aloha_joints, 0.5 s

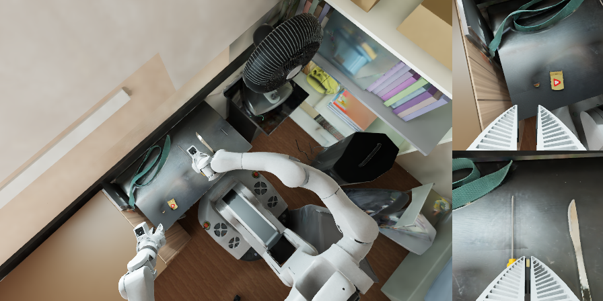R joints 14 -7 -118 -53 163 -32 -52, 689 -13 32, 38 -1 -93, -4 -100 0, 5. L joints -57 57 147 -92 -118 61 4, 557 349 146, 30 -9 -95, -30 -95 -1, 27. Camera 415 35 1300, 15 -15 -98, -70 -71 0
[-0.989, 0.994, 2.564, -1.612, -2.060, 1.065, 0.063, 0.23, 0.237, -0.116, -2.059, -0.932, 2.842, -0.563, -0.905, 0.04]

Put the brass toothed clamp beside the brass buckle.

[-0.989, 0.994, 2.564, -1.612, -2.060, 1.065, 0.063, 0.24, 0.214, -0.087, -2.066, -0.869, 2.823, -0.591, -0.882, 0.05]
